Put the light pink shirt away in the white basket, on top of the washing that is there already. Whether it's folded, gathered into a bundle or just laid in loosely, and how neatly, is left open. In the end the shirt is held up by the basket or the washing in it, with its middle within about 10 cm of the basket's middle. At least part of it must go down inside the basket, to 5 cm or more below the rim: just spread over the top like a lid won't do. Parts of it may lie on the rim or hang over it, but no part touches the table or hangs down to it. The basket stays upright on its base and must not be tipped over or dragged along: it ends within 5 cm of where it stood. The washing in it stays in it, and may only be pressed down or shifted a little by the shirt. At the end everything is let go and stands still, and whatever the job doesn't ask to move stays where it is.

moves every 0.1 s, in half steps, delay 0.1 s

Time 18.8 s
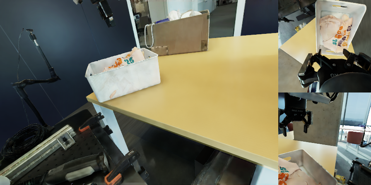C529 R468508432518598504465502594089e413421319

hold
hold
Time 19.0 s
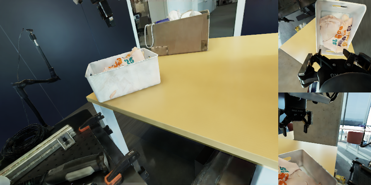C529 R468508432518598504465502594089e413421319

hold
hold
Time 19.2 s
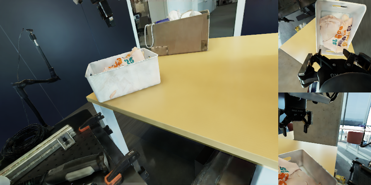C529 R468508432518598504465502594089e413421319

done
